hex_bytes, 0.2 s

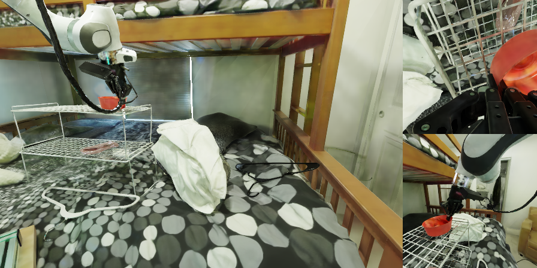R -335 120 859, -5 93 36, -85 -22 47, 6. Camera 502, 0 30 95, 100 1 0

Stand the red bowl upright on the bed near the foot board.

7BE80C6978007F6833FF2
